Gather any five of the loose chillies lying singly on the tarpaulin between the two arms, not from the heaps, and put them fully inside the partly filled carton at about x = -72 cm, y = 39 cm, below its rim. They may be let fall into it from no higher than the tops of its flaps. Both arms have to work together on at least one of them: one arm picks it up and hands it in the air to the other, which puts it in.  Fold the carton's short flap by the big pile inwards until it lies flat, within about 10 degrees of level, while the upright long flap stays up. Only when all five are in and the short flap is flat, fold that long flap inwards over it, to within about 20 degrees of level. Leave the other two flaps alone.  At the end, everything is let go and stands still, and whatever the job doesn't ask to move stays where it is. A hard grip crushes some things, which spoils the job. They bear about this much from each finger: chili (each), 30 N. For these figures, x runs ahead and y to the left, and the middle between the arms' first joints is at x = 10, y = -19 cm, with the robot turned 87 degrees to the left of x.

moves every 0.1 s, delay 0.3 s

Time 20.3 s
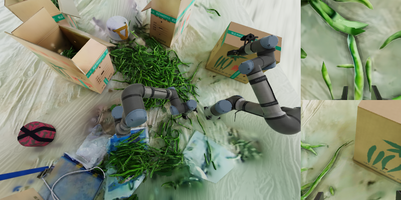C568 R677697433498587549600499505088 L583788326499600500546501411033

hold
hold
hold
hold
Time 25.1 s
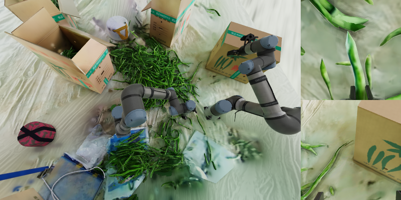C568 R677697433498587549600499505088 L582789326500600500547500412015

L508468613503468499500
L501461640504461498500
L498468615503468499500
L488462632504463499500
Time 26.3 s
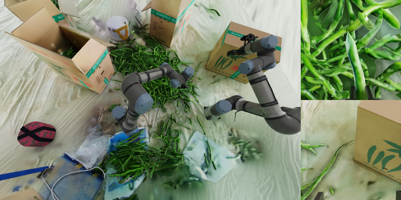C568 R677697433498587549600499505088 L577767398501600508593502464015

L440465599503469499500
L408452625505459499500
L425463595504468499500
L390449617505458499500
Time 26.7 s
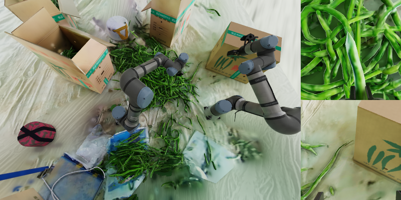C568 R677697433498587549600499505088 L564757425499599511600502492015

L412461588504467499500
L374447606505457499500
L400460579504466500500
L360447591505456500500
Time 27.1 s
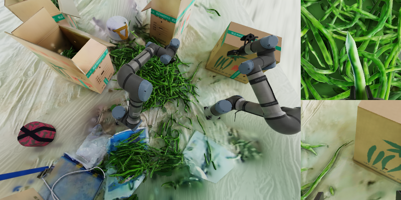C568 R677697433498587549600499505088 L543747452496599514597501523015

L389459567504466500500
L416470548503475500500
L382458553504466500500
L407468539503474500500
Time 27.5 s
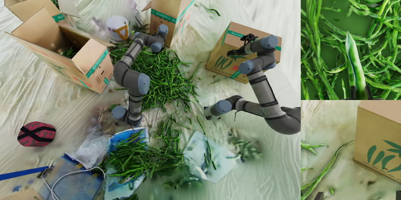C568 R677697433498587549600499505088 L515735473492598516585499553015

L356451548505461500500
L384461535504469500500
L342448534506458500500
L376460523504467500500
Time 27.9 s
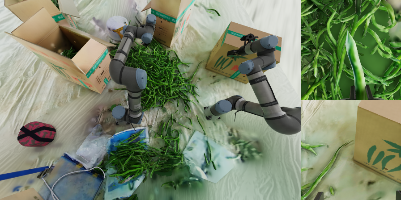C568 R677697433498587549600499505088 L491726485488598517570497572015

L340448516506458500500
L377461509504468500500
L344450498506460501500
L381462495504469501500
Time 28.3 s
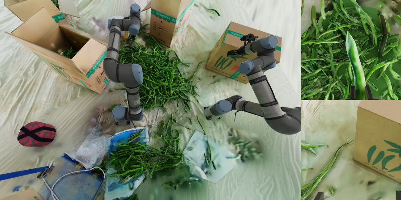C568 R677697433498587549600499505088 L457715493482597516545493589015

L352452482505461501500
L387464483504471501500
L363455469505464502500
L396466473504472501500
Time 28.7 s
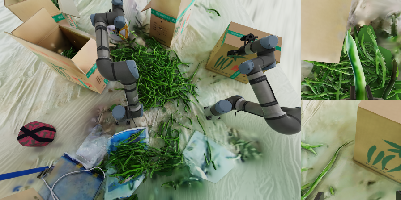C568 R677697433498587549600499505088 L424703493477596515516489598015

L376459459505466502500
L406469466504474501500
L390463453504469502500
L383459441505465502500
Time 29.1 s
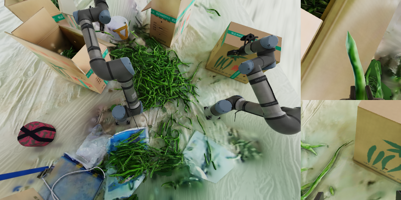C568 R677697433498587549600499505088 L395693487473595512490485598015

L405467450504472502500
L404465442504470502500
L410467439504471502500
L416468438504472502500
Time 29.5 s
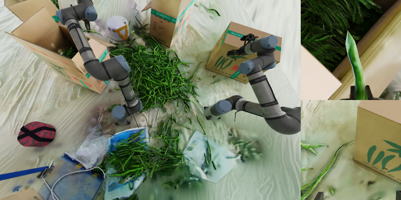C568 R677697433498587549600499505088 L368684475468595508465481592015

L428472443503476502500
L446479456502482502500
L465487471501488501500
L480493483501493501500
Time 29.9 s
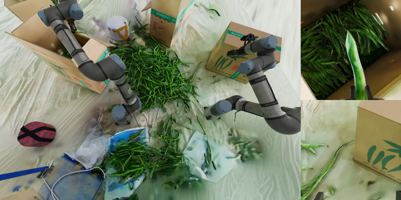C568 R677697433498587549600499505088 L347676461465594503445477580015

L489498491500496500500
L494500496
L497500498
L498501499
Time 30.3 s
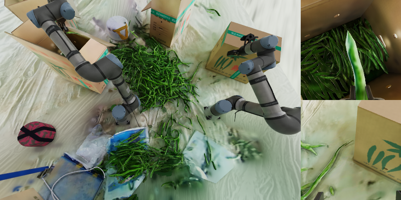C568 R677697433498587549600499505088 L339673454464593501438475574015

hold
hold
hold
hold
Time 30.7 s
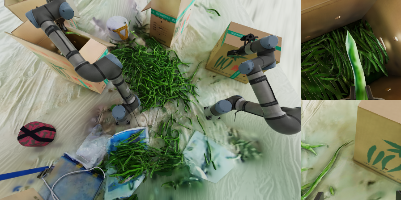C568 R677697433498587549600499505088 L339672454464593500437475574015

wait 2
L501499500501500500518
L501499500501500500518
L501499500501500500518
L501498500500500500518
L501498500500500500509
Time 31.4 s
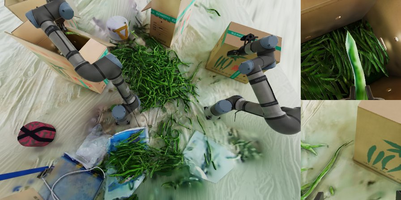C568 R677697433498587549600499505088 L338673454464593500437476574015

hold
hold
hold
hold
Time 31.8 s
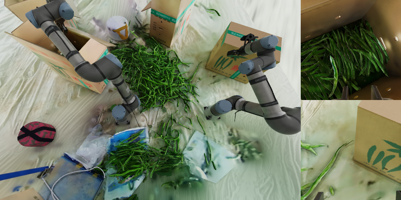C568 R677697433498587549600499505088 L339672454464593501437475573032

L499502501
hold
hold
hold
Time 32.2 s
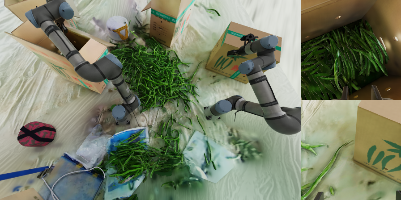C568 R677697433498587549600499505088 L339672454464593501437475573032

hold
hold
L503501502
L512504510501502500500
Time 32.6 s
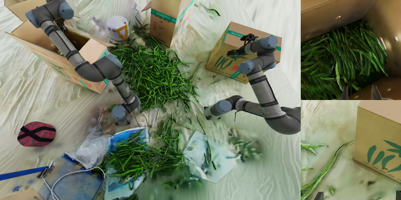C568 R677697433498587549600499505088 L339673454464593500437476574032

L527509523501504499500
L546515538501507498500
L568521553502509498500
L592528566502512497500
L616536575503514496500
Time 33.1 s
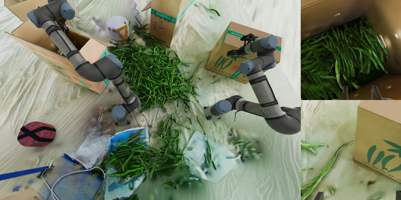C568 R677697433498587549600499505088 L342674457465594502438475575032

L596530560502512496500
L616535562502513495500
L587526544501510496500
L615533549501512496500
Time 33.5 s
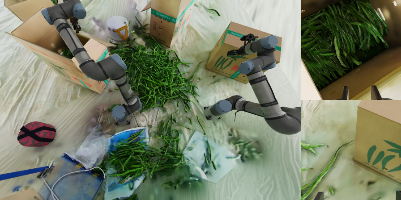C568 R677697433498587549600499505088 L364681473467594507445475580032

L646541551501515495500
L624535540501513496500
L594526528501510497500
L617532525500512496500
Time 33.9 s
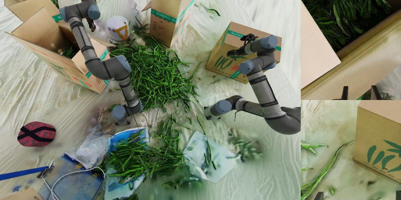C568 R677697433498587549600499505088 L389688486471595511453476585032

L655542521500515495500
L636537517500513495500
L605529510500510496500
L631535502499513495500
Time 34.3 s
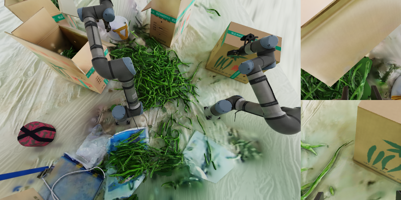C568 R677697433498587549600499505088 L418696494476596514461477589032

L600527499499510497500
L648540488499514495500
L618532487499511496500
L659543470498515495500
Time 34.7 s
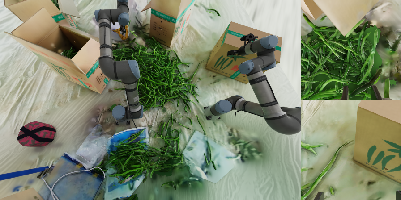C568 R677697433498587549600499505088 L449704496481597516470478593032

L624534473498512496500
L660545452497516496500
L623535459498512497500
L655545434497516496500
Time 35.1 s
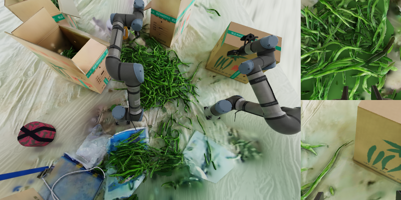C568 R677697433498587549600499505088 L482713492486598517479480596032

L619535445498512497500
L587526457498509497500
L612535432497512497500
L587527445498509498500
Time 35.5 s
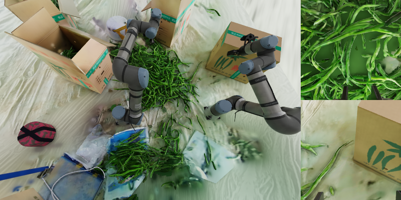C568 R677697433498587549600499505088 L516723481491598517490482598032

L624540409496514497500
L597532425497511498500
L621543390496515497500
L591534412497512498500
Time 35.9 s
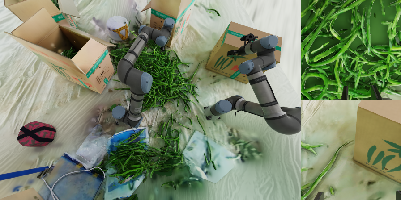C568 R677697433498587549600499505088 L539730467494599516498484599032

L608543378496515498500
L580533404496512499500
L592541371495515499500
L568532399496511499500
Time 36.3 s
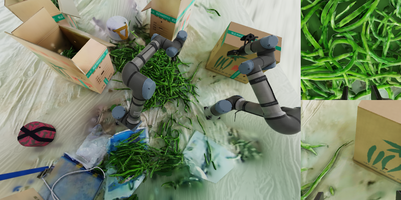C568 R677697433498587549600499505088 L566739444498599513509487599032

L576539368496514499500
L555530398497510499500
L559537368496513499500
L542528398497510500500
